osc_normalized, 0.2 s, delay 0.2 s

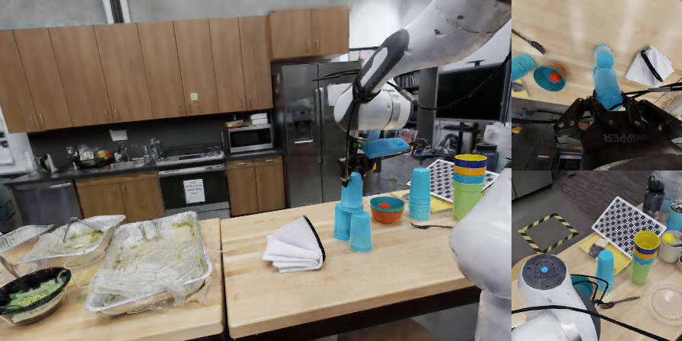R 516 -66 211, 26 4 -96, -12 99 1, 55. Camera -206 426 506, 94 -23 -26, -26 -96 -10

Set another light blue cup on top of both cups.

[0.005, -0.001, -0.002, -0.002, -0.005, 0.000, 0.50]
